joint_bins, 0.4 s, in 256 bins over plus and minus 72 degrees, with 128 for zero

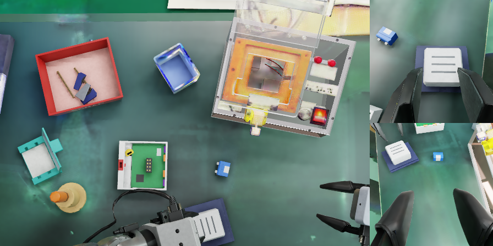R joints 37 -81 -18 3 49 -28 73, 153 -240 136, 20 80 -57, 97 -24 0, 40. L joints -18 39 -60 -44 -24 52 2, 111 -45 55, 20 -74 -64, -97 -26 -1, 35. Camera 169 -15 859, 15 -2 -99, -1 -100 1

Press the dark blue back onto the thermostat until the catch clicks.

128 128 128 128 128 128 128 126 128 128 128 128 128 129 128 113
